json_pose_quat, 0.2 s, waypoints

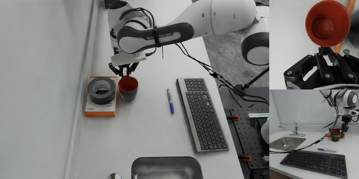R 678 -256 60, -4 16 -99, 98 20 -1, 16. Camera 665 405 865, -3 -59 -81, -100 5 0
{"arm": {"position": [0.678, -0.256, 0.060], "rotation": [0.067, -0.630, -0.772, -0.051], "gripper": 0.016}}

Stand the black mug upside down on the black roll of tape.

{"arm": {"position": [0.678, -0.254, 0.092], "rotation": [0.071, -0.632, -0.769, -0.059], "gripper": 0.000}}
